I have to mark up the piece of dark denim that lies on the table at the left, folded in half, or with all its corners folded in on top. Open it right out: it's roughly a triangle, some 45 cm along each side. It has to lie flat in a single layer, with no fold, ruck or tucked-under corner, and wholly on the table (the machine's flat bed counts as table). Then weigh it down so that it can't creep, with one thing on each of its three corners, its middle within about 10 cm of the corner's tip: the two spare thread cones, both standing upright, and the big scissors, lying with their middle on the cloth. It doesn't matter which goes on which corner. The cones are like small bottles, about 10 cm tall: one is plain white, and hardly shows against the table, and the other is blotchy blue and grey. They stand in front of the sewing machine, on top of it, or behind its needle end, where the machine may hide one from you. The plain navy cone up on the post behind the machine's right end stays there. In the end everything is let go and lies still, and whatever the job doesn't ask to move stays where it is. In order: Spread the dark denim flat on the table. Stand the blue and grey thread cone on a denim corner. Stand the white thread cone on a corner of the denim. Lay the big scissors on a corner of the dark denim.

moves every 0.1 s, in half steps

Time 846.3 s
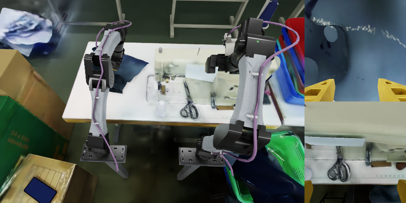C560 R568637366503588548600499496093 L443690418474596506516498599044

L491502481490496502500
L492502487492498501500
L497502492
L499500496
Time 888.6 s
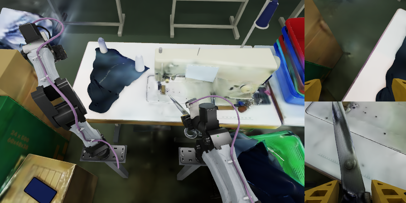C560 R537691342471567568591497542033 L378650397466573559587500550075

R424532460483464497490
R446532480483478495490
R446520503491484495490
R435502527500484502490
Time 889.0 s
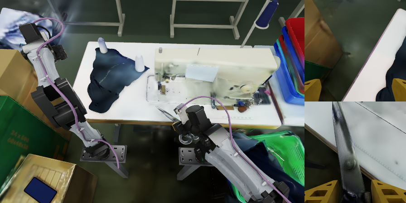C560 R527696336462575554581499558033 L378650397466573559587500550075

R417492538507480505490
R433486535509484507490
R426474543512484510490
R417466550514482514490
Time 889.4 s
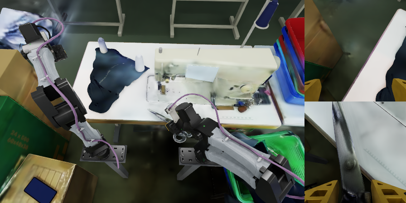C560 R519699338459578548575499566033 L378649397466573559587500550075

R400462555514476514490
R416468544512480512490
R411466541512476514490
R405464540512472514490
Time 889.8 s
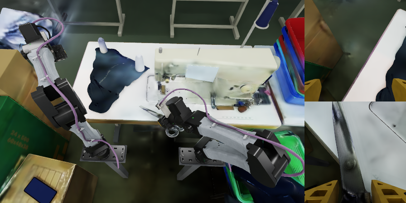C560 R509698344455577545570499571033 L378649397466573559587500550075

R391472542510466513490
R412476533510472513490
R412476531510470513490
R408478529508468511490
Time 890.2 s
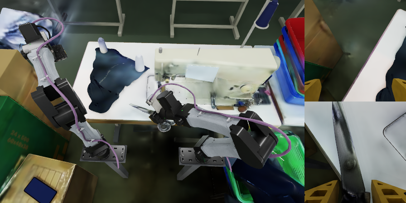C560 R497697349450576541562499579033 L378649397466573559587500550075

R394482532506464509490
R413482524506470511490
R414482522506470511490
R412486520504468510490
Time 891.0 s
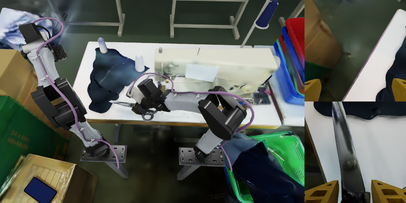C560 R473694359440574530543499590033 L378649397466573559587500550075

R402498520499462506490
R427504510499468504490
R430508503496466501490
R429514501496464499490
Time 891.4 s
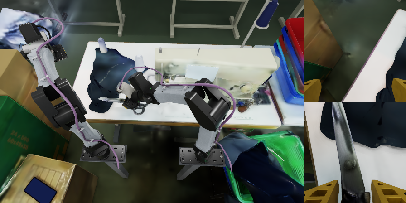C560 R461691364435572524532497595033 L378649397466573559587500550075

R414516506493462497490
R437518498494468499490
R441518496491466497490
R436522494491464495490
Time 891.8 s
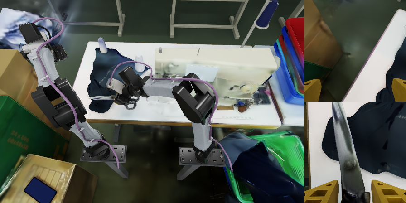C560 R449690369432572517521496598033 L378649397466573559587500550075

R419524503491462495490
R440524494491468497490
R445532489489464496490
R443540489489462494490
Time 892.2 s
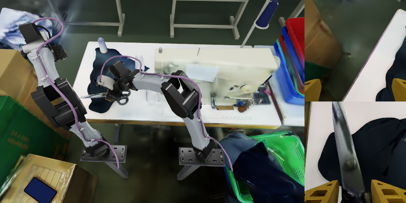C560 R437690373431571510510496599033 L378649397466573559587500550075

R431544497489460494490
R453544487489466496490
R481558473487474494490
R500568465485482494490
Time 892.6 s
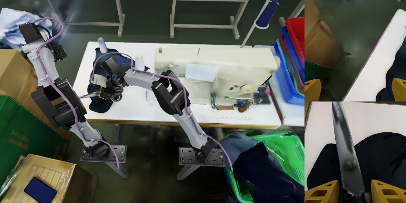C560 R429693376430572504500495600033 L378649397466573559587500550075

R499572472487486496490
R498574474487486496490
R496572474489486498490
R496566476490488500490
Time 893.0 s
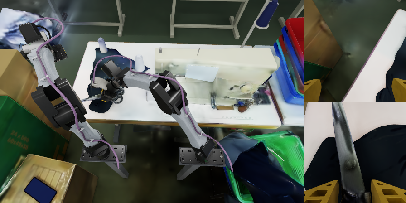C560 R430698375433574501499497600033 L378649397466573559587500550075

R494558479492488501490
R494554479492488503490
R494558479492488501490
R498562478490488502490
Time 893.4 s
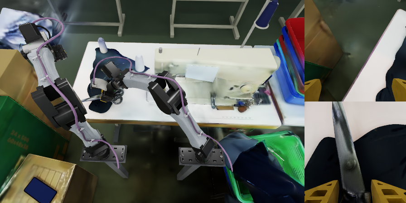C560 R429700376432573502499496600033 L378649397466573559587500550075

R498560476490488500490
R500552476490488502490
R500546476490488502490
R500542476492488501490
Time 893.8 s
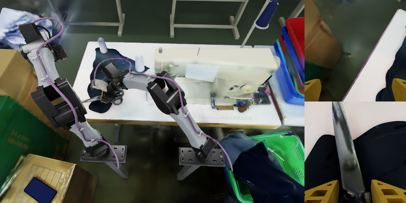C560 R429702376432573501499497600032 L378649397466573559587500550075

R500540476490488502490
R500542476490488502490
R502538477492490499490
R503528483494494499490
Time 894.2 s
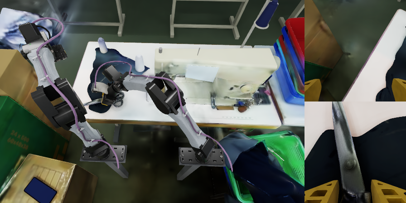C560 R428706374432573497495499600032 L378649397466573559587500550075

R500510490
R503508493
R503508495
R503508495
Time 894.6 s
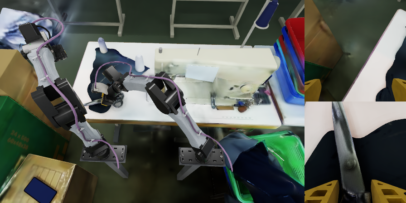C560 R428706373431572496494500600032 L378649397466573559587500550075

R504508497
R504508497
R504508497
R504506497
R504506497
R504506497
R504506497
R504506497
R504506497
R504506497
R504506499
R504506499498500498523
R504506499498500498523
R504506499498500498520
R504504499
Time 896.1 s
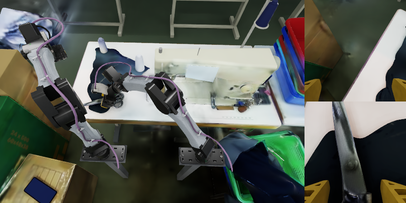C560 R428706373431572495493500600054 L378649397466573559587500550075

R504504501
R504502501
R504466501
R504430501
R502396502
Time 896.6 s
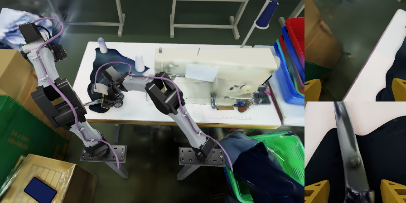C560 R429706372433574493493503600054 L378649397466573559587500550075

R499364504
R495370509505500507500
R495386509508500509500
R497408507508500509500
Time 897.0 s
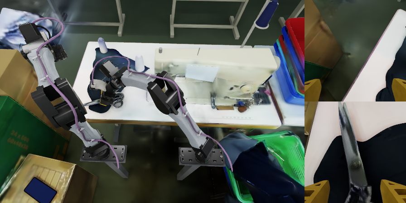C560 R429699372435576492493505600054 L378649397466573559587500550075

R497422507508500509500
R493422509510500511500
R490420512512500512500
R490422512512500514500
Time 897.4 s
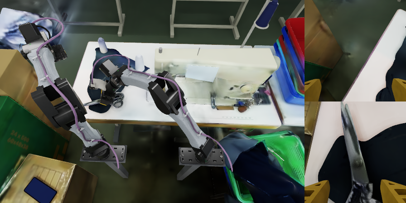C560 R429696371435575492493505600054 L378649397466573559587500550075

R492438511510500513500
R495466509507500507500
R497496505
R498516502
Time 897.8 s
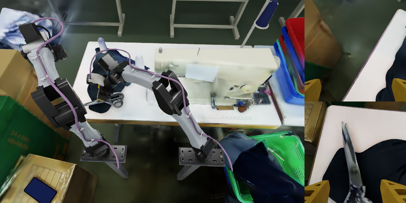C560 R428687372431572495493500600054 L378649397466573559587500550075

R500518502
R500518502
R500518500
R500518500
R500518502
R500518502
R500518502
R500516500
R500516500
R500516500
R500514502
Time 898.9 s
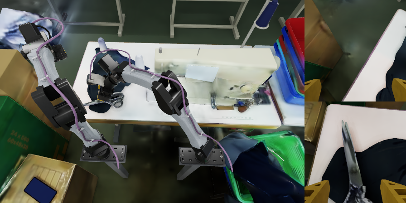C560 R428688372431573495493500600054 L378649397466573559587500550075

R500510502
R502504500
hold
hold
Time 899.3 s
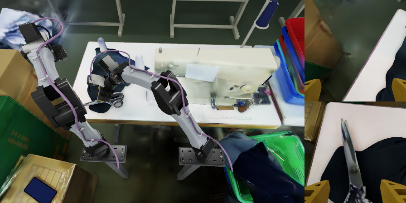C560 R428690372432573495493501600054 L378649397466573559587500550075

hold
R500496502
R500496502
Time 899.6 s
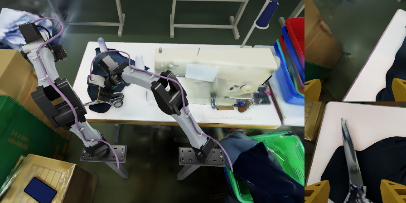C560 R428690372432573495493501600054 L378649397466573559587500550075

done
